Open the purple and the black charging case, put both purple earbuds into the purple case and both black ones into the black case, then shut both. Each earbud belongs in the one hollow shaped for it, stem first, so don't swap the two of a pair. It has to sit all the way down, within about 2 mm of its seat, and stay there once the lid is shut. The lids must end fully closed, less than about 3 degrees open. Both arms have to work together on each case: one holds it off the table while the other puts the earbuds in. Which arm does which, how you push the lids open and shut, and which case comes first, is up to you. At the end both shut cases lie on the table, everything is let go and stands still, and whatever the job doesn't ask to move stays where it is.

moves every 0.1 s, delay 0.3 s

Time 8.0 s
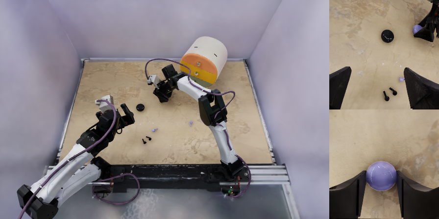C561 R494735400444581515525500597049 L450697350503550587593467516091

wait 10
R500498499
R500497498
R500497499500499500521
R500497499500500500521
R500497499500500500520
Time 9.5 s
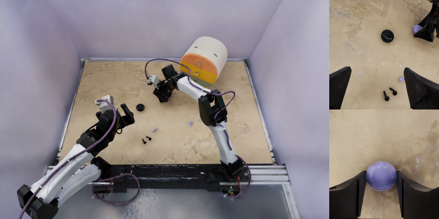C561 R494735400444582515526499597049 L450697350503550587593467516091

R499496501
R499495502
R499495502
R499495502
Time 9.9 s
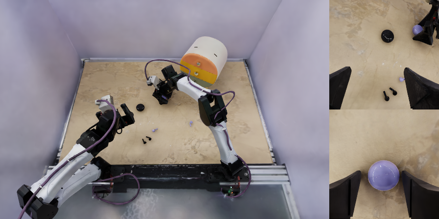C561 R494736399445582514525500597069 L450697350503550587593467516091

R499495502
R499495502
R499488502
R499482502
R505477496497505498494
R510472492494511496494
R523472481488523492487
R533474471482534488491
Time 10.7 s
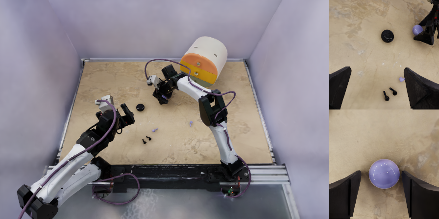C561 R495734398446583514526501597068 L450697350503550587593467516091

R544480462477543485484
R553491455472548482490
R558503450468551479484
R559509448466553478490
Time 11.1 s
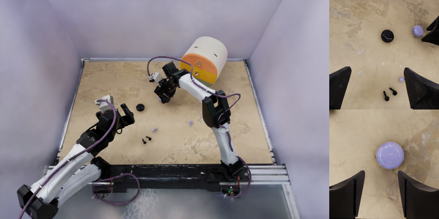C561 R500726393454587515544508590055 L450697350503550587593467516091

R560510447466553477489
R562508447467554477495
R559505451469552478500
R554504453471549479500
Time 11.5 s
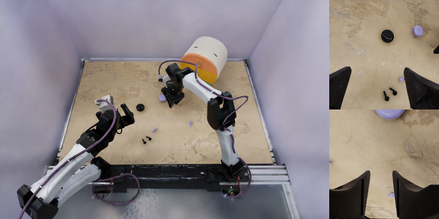C561 R514724377476597503582519553037 L450697350503550587593467516091

R544508462476541482500
R536513469479534485500
R524515482486522489500
R514516492491514492500
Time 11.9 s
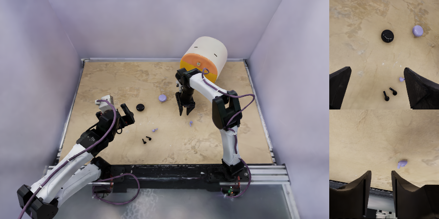C561 R528725366490598486599512512034 L450697350503550587593467516091

R508512497494507495500
R507511497495504496500
R507511497495503496500
R507511497495502496500
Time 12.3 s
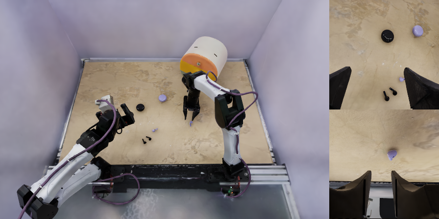C561 R534728362493597477599504489034 L450697350503550587593467516091

R507511497495502496500
R507511497495502496500
R507510497495502496500
R507509497496501497500
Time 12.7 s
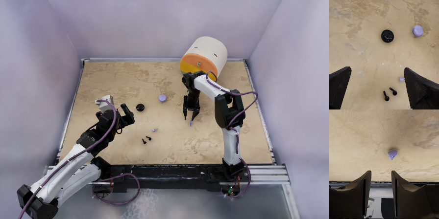C561 R534728362493597477599504488034 L450697350503550587593467516091

R505506497497501498500
R503501497
R501499497
R501500497
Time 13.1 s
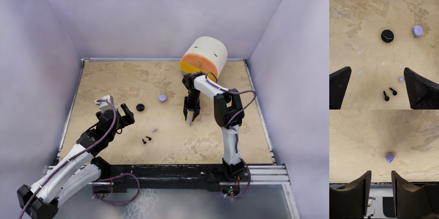C561 R536731362495597474599501486034 L450697350503550587593467516091

R500499498
hold
hold
hold
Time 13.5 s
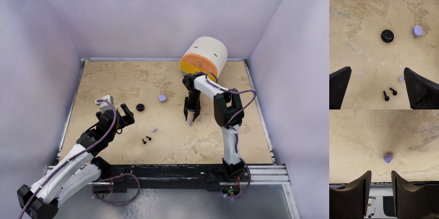C561 R536731361496596473599500486034 L450697350503550587593467516091

hold
R502503500
R504507501
R506512501
R506514505
R504515508
R502515510503499501500
